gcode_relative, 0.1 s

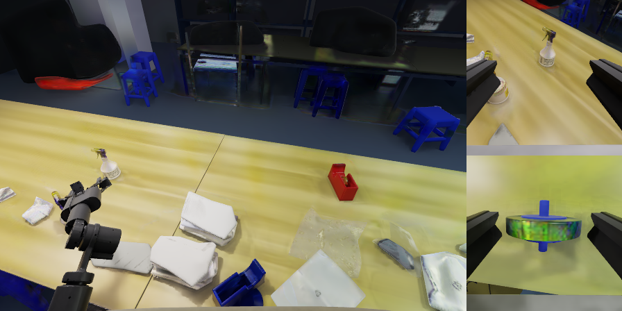R 179 -542 30, 23 15 -96, -27 -94 -21, 75. L 647 523 364, 79 47 -40, 55 -83 11, 76. Base. Camera 118 1 962, 75 0 -66, 0 -100 -1

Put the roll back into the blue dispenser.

T1 G91 G1 X0.0 Y0.0 Z0.0 A0.0 B0.0 C0.0 S74.6
T2 G91 G1 X0.0 Y0.0 Z0.0 A0.0 B0.0 C0.0 S77.3
